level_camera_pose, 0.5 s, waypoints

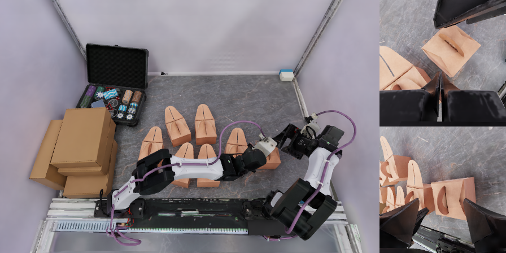R 348 815 375, -35 65 67, 81 58 -14, 83. L 257 843 335, 64 49 59, 67 2 -75, 0. Camera 952, -2 87 50, 100 2 0
R587704344465565567581558486083 L564711334564549559567502425000

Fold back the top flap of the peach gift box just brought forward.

R585703343456562565572568484084 L569709333568546557564501423000
